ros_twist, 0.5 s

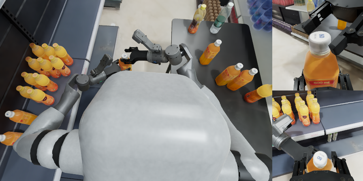R 457 131 257, 21 88 -42, 97 -23 1, 54. L 458 135 162, 64 -72 -25, -75 -67 1, 61. Camera 17 26 894, 37 4 -93, 11 -99 0

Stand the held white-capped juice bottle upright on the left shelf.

right_twist: {linear: {x: 0.000, y: -0.002, z: 0.001}, angular: {x: 0.01, y: 0.00, z: -0.01}}
right_gripper: {position: 0.061}
left_twist: {linear: {x: 0.001, y: 0.000, z: -0.002}, angular: {x: 0.00, y: 0.00, z: 0.00}}
left_gripper: {position: 0.021}
